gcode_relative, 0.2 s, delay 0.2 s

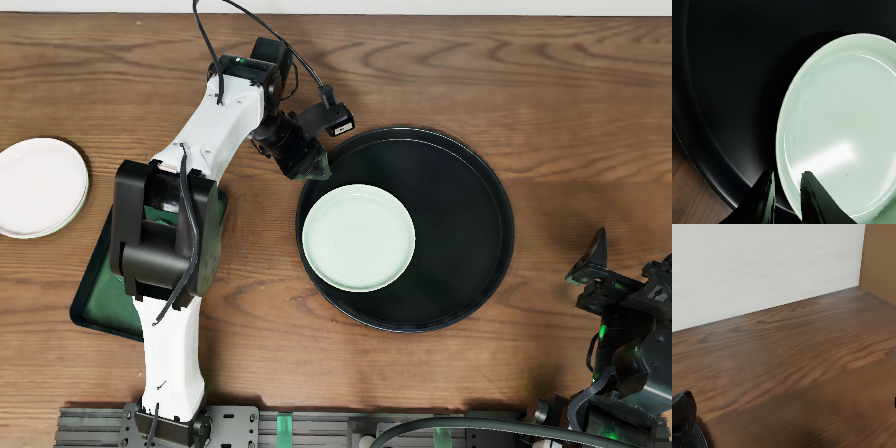R 226 -338 224, 93 -34 -16, -35 -93 -5, 96. L 394 67 86, -12 -53 -84, -82 -42 38, 14. Camera 25 31 899, 32 1 -95, 2 -100 -1

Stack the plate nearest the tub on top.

T2 G91 G1 X-7.5 Y-6.1 Z-21.3 A0.1 B0.6 C0.0 S36.3
